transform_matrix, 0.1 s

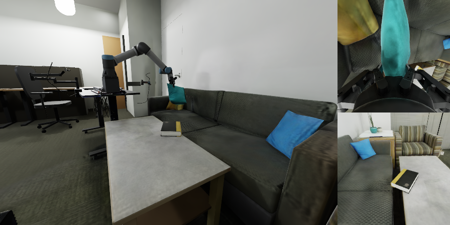R 173 755 334, 40 -14 -91, 91 -7 41, 64. Camera 1516 -378 422, -76 60 -24, 62 78 0
matrix: 0.115 0.909 0.400 0.173 0.988 -0.065 -0.137 0.755 -0.099 0.411 -0.906 0.334; gripper: 0.064

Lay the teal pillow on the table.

matrix: 0.224 0.897 0.382 0.261 0.970 -0.166 -0.180 0.689 -0.098 0.411 -0.906 0.317; gripper: 0.024
